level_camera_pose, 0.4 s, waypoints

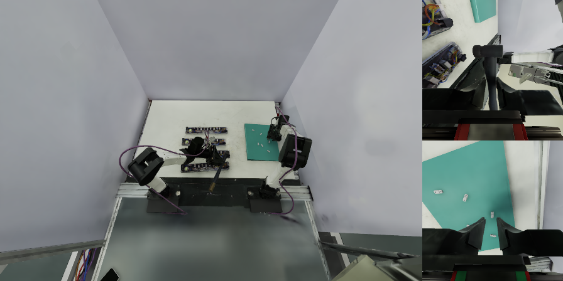R 422 911 546, 10 90 43, 95 4 -31, 26. L 54 828 334, 93 36 -1, 36 -93 -7, 25. Camera 967, -1 86 50, 100 1 0
R605728387510590543595504469026 L514707334593536499536407493025

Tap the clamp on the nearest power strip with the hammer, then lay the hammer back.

R605728387510590543595504469027 L517713329596528494528404492000
